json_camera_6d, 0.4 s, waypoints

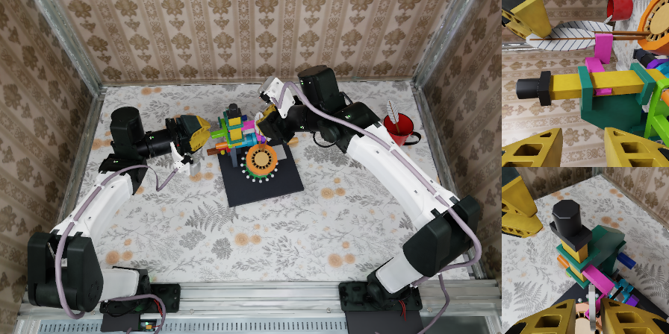R 28 -108 819, -72 -6 69, 50 -74 45, 15. L -109 -89 847, 90 -30 32, -11 55 83, 26. Camera 965, -2 -50 -87
{"right": {"position": [0.028, -0.108, 0.819], "rotation": [-0.489, -0.669, -0.559, 0.496, -0.741, 0.453], "gripper": 0.015}, "left": {"position": [-0.109, -0.089, 0.847], "rotation": [0.420, 0.782, -0.460, -0.114, 0.548, 0.829], "gripper": 0.026}}

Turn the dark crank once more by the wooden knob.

{"right": {"position": [0.062, -0.106, 0.783], "rotation": [-0.508, -0.597, -0.620, 0.426, -0.800, 0.422], "gripper": 0.021}, "left": {"position": [-0.109, -0.089, 0.847], "rotation": [0.416, 0.785, -0.460, -0.111, 0.546, 0.831], "gripper": 0.026}}
